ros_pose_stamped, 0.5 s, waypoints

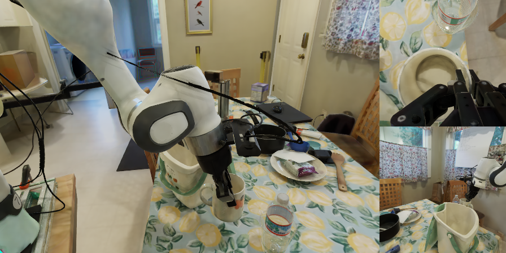R 535 -189 193, 28 -16 -95, -48 -88 0, 8. Camera 296 -517 598, 35 83 -44, 91 -41 -5
pose: {position: {x: 0.5351, y: -0.1886, z: 0.1932}, orientation: {x: 0.956, y: -0.243, z: 0.157, w: 0.042}}
gripper: {position: 0.0081}

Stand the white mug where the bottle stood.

pose: {position: {x: 0.5402, y: -0.1941, z: 0.1211}, orientation: {x: 0.952, y: -0.256, z: 0.160, w: 0.041}}
gripper: {position: 0.0002}
